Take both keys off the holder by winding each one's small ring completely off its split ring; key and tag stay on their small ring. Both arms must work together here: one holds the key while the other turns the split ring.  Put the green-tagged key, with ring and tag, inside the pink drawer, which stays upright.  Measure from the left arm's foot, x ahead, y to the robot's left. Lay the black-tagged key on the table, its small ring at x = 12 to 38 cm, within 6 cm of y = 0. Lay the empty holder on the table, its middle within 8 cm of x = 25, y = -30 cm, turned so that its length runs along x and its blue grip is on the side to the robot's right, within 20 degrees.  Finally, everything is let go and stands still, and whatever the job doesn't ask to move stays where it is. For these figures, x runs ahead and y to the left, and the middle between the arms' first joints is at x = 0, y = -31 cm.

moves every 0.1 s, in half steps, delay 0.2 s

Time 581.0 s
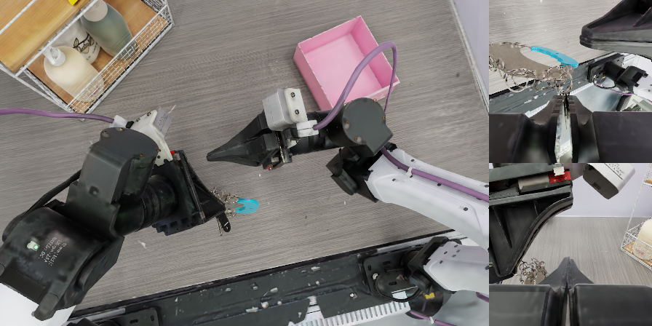C580 R486630276403487480480499598001 L489638260552580531578442521006

R505510475497484493500 L488492528512492502495
R504510480497486495500 L494492521510496502495
R503506486499490496500 L498492512508498500495
R502504492498494498500 L501494504
L502494500
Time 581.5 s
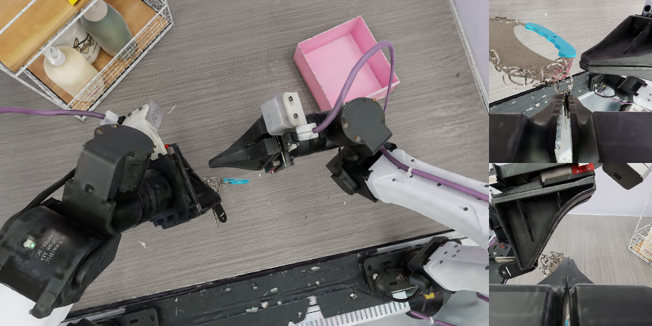C580 R487631274404488475474500597001 L488638263548580536579442522006

L503496496
L501496496
L501496496
L501498496
L501500494
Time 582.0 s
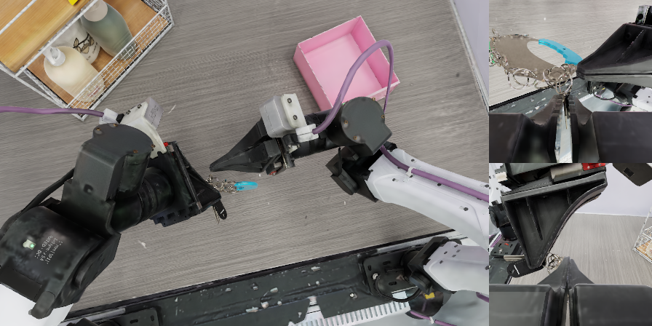C580 R487632272405489471471500596001 L488637264548579538579442521006

L501500496
hold
L500504498
L500504498
L501504496
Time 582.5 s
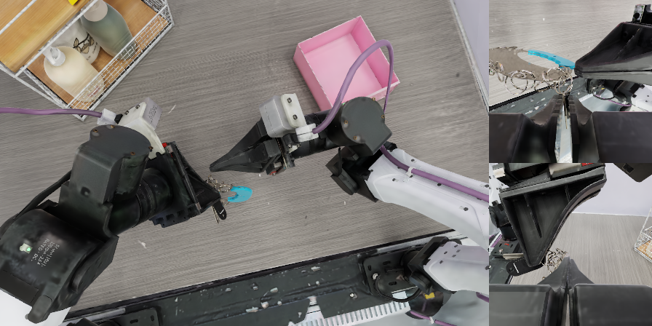C580 R487632272405489471471500596001 L487637264549578539578441521006

L500504498
L500504498
L500504498
L500504498
hold
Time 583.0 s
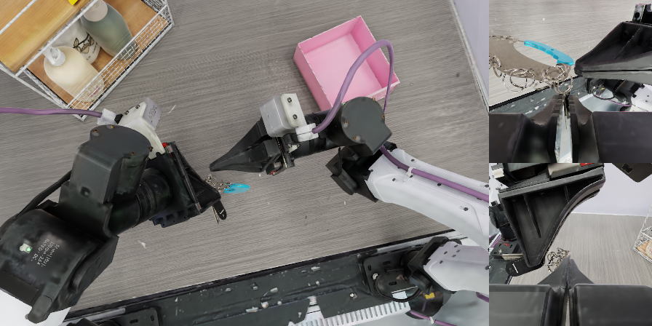C580 R487632272405489472471500596001 L487637264549578539578441521006

hold
hold
hold
hold
hold
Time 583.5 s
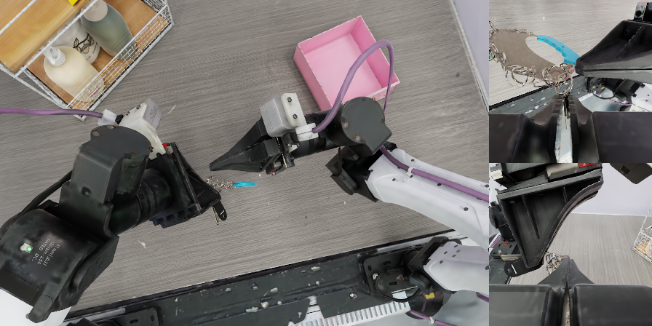C580 R487632272405489472472500596001 L488637264549579538578441521006

hold
hold
hold
hold
hold
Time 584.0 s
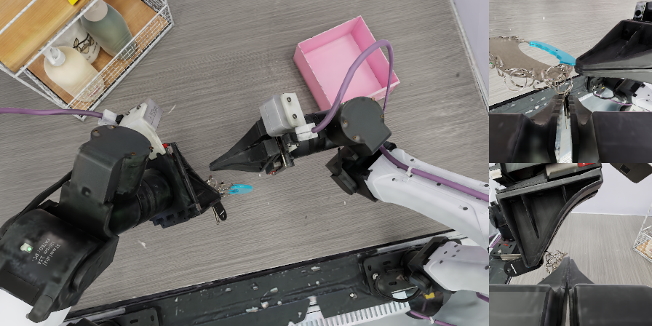C580 R487632272405489472472501596001 L488637264549579538578441521006

hold
hold
hold
hold
hold
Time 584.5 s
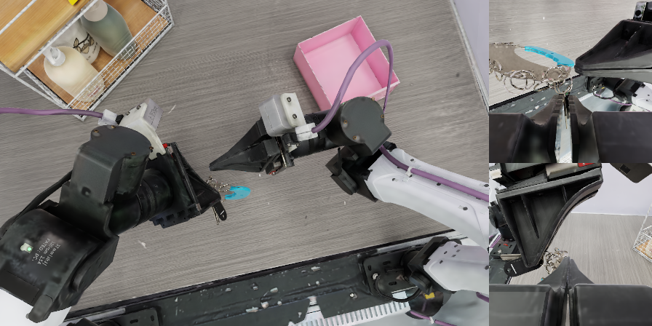C580 R487632272405489472472501596001 L488637264549579538578441521006

hold
hold
hold
hold
hold
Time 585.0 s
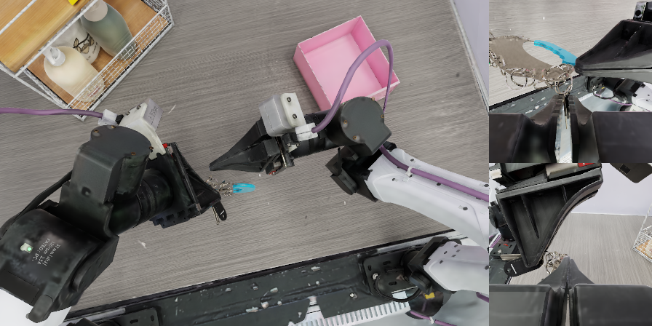C580 R487632272405489472472501596001 L488637264549579538578441521006

hold
hold
hold
hold
hold
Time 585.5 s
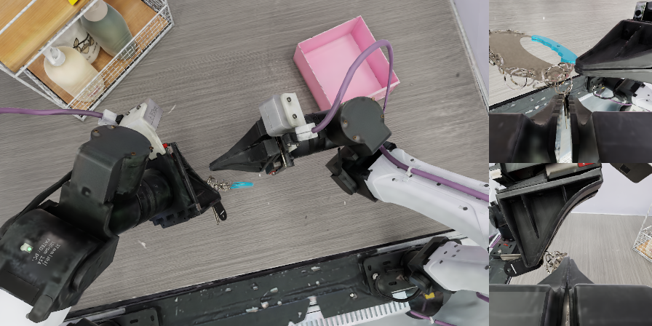C580 R487632272405489472472501596001 L488637264549579538578441521006

hold
hold
hold
hold
hold
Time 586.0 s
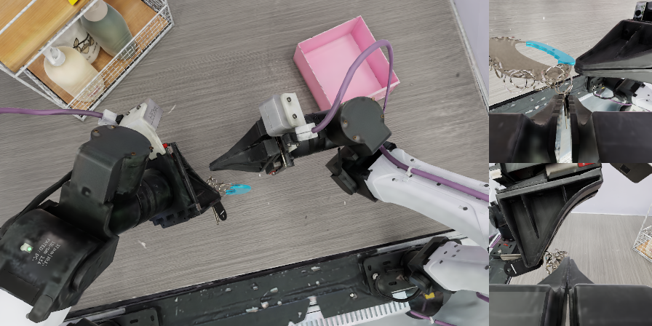C580 R487632272405489472472501596001 L488637264549579538578441521006

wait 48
R505504497504496491514 L500498500500506498495
R511508496506492479511 L500498498501510496495
R513512495508488471508 L502498498503516496495
R519508488511486466500 L502498498503518496495
R522514484512484464500 L504498499503522495495
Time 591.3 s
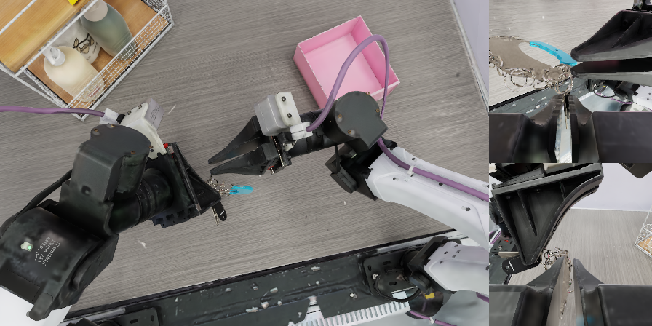C580 R487633273405494470470501595013 L488637264550578537579441519006

R523528480509484459500 L504496499503524495495
R523536476505482456500 L504494499503524495495
R526538473504482454500 L507490497506526493495
R527534471506484454500 L507486497506528493495
R525540470506486454500 L509482498508528491495
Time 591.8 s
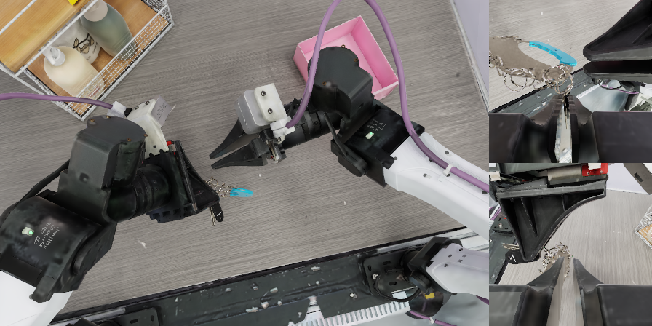C580 R487631274407514465465497594013 L487639263554578531580440511006

R522548466506486454500 L508480500508528491495
R518546463506486454500 L508476500508530491495
R516538464508486455500 L508474502508528491495
R515530466509488457500 L508474502508528489495
R515526468509488457500 L509476498506526491495
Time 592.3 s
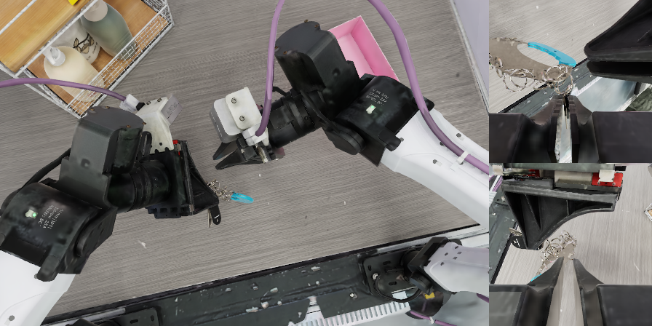C580 R488632274415536463459497591013 L487640263559577524579439499006

R515526468509488457500 L509476498506526491495
R512524470511488457500 L509476498506524491495
R511524468511488457500 L509476498506522491495
R514522470505490466500 L507478497504516491495
R518518475501494476500 L507478497504512493495
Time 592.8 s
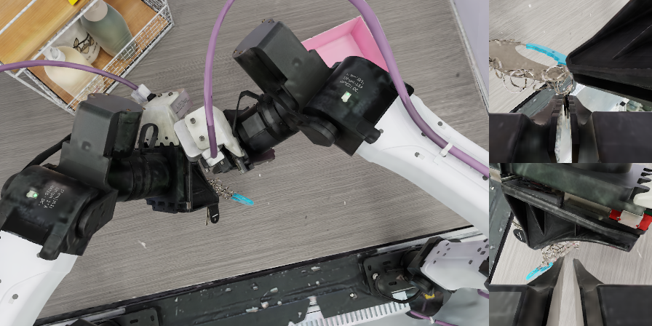C580 R487634272425555463454498589013 L488639263563575518577438488006

R523516480497496485500 L507478497502508492495
R518510481496496491500 L506476499502506492495
R512506480495496495500 L506476499502504492495
R510504482495496495500 L506480501501504494495
R508504483496496497500 L504488499
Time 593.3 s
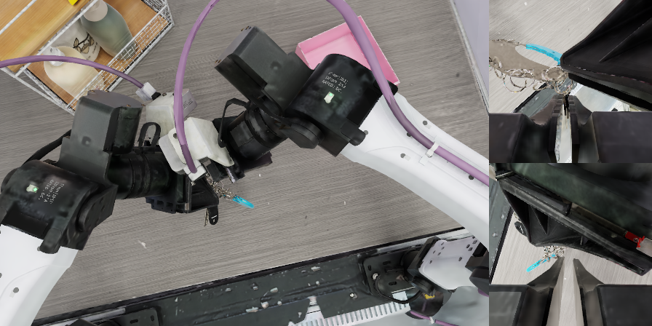C580 R488636271433565464452500588013 L488638263566574515575437483006

R505502485496496497500 L502494498
R503500486
R502500490
R501498494
R501500494 L499502504
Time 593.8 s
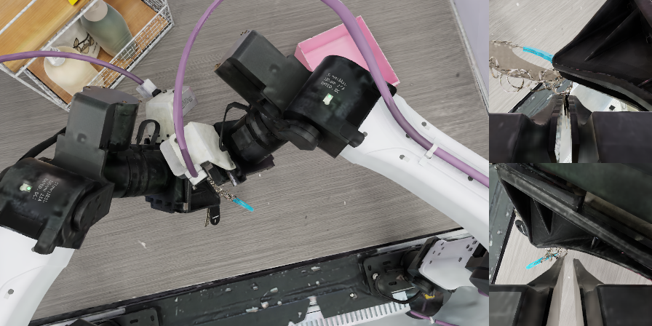C580 R489636269435566462451501587013 L489636263568572513573435481006

R501498496 L499502504
R501498496 L499502504
R501498496 L499502504
R501498496 L499502504
R501498496 L499502504
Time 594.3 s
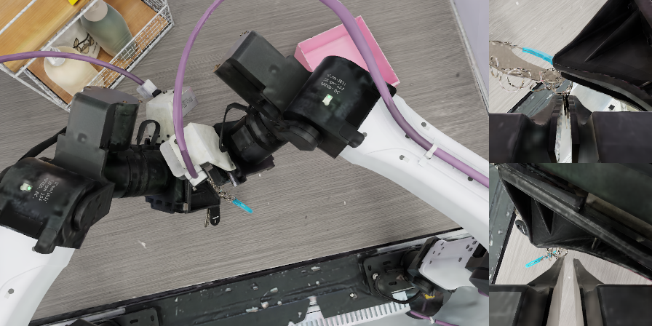C580 R489636269435566462451502587013 L489636263568572513573435482006

R501498496 L499502504
R501498496
hold
hold
hold
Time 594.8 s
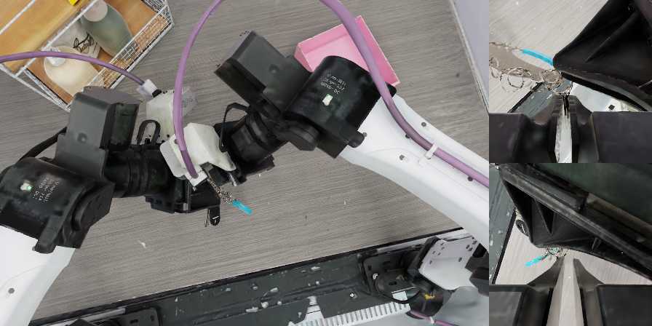C580 R489636269435566462451502587013 L489636263568572513573435482006

hold
hold
hold
hold
hold
hold
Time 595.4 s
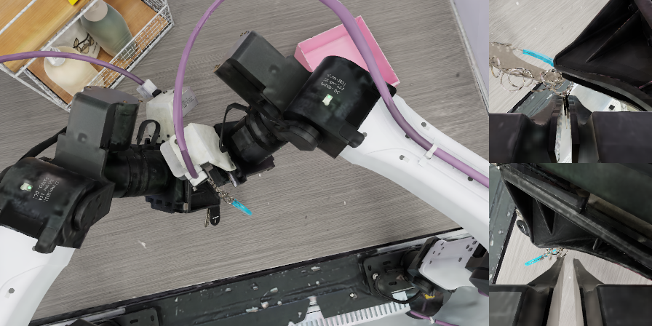C580 R489636269435566462451502587013 L489636263568572513573435482006

hold
hold
R499500504
R499500506 L501500496
R497500505 L501500496
R497500505 L501500496
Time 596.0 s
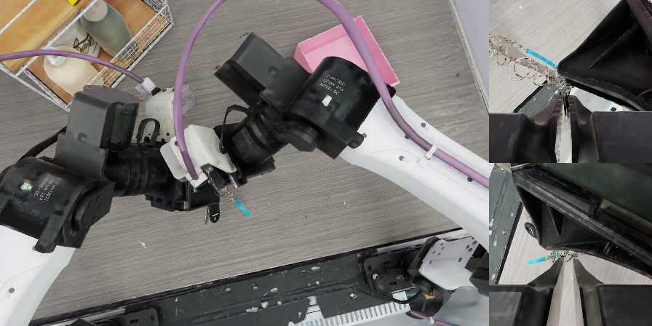C580 R489636268436566461450503587013 L489637264567573515574436481006

R497500505 L501500496
R497500505 L501500496
R497500505 L501500496
R497500505 L501500496
R497500505 L501500496
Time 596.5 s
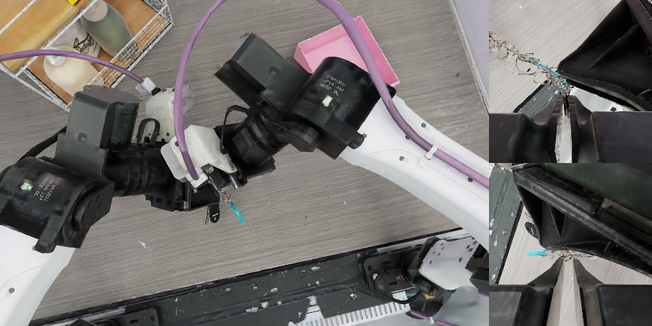C580 R489636268436566461450503587013 L489637264567573515574436481006

R497498505 L501500496
R497500505 L501500496
R497500505 L501500496
R497498505 L501500496
R499500504 L501500494
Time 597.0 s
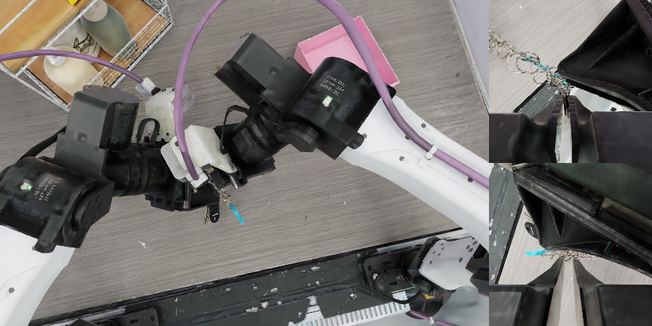C580 R489636268436566461450503587013 L489637264567573515574436481006

R499500504 L501500494
R499500504 L501500494
R499500504 L501500496
L501500496
L501500496
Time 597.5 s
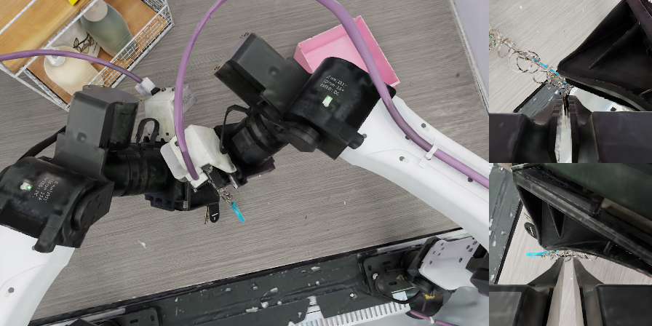C580 R489636268436566461450503587013 L489637264567573515574436481006

hold
hold
hold
hold
hold
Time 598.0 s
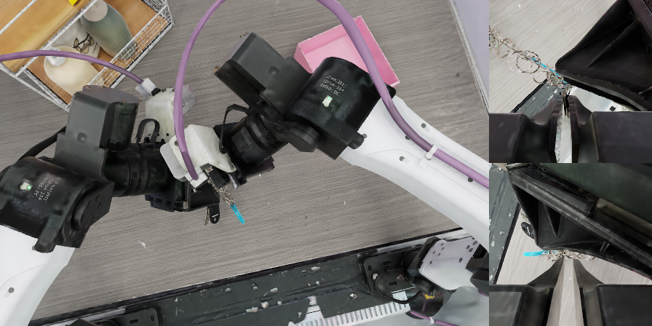C580 R489636268435566461450502587013 L489636263567573514574435481006

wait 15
R505498503
R509494508
R512492511
R514490509
R514488509500500498500 L500500500500496498495
R513486507 L502500500500492498495
R510486502502502502500 L502498500500486498495
R510490502499506504500 L503488505503480496495
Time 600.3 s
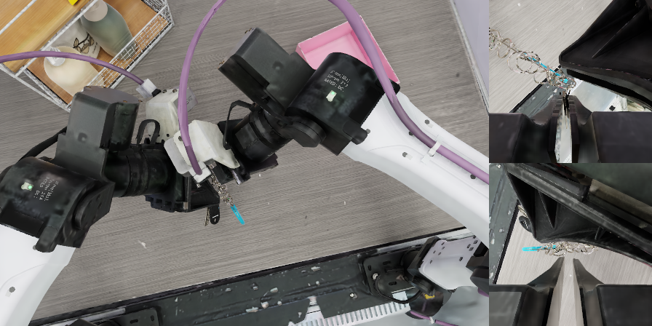C580 R490636270435566462451503587013 L489637263567573513574435482006

R510492500499510506500 L504482509507474497495
R510496500497514505500 L504484511507470497495
R506500501496516507500 L505486513506468499495
R501500504496518507500 L507488514506466499495
R499502504496518507500 L509488516506464501495
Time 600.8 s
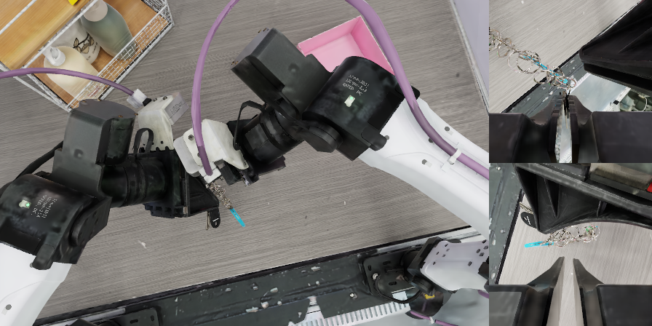C580 R492635269433565464454501589013 L488638262566573518575434490006

R499498506496518507500 L509488516506464499495
R497498505496518509500 L508486518508462500495
R497500505496520509500 L508486520508462500495
R497502504496520507500 L508486520508462500495
R497500504498520508500 L507484524508464500495
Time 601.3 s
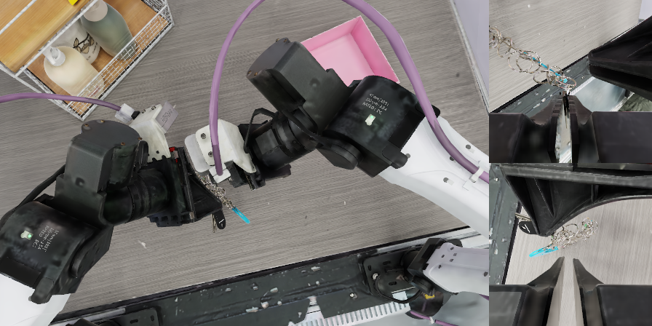C580 R493635268427561469462502593013 L489638261561574529576435504006

R495498503498520508500 L505486524509464498495
R498500502498520510500 L503484523509466498495
R496500499498520510500 L503484523509468498495
R495500495498518510500 L505482524511470498495
R490498498498514508500 L505482524511476498495
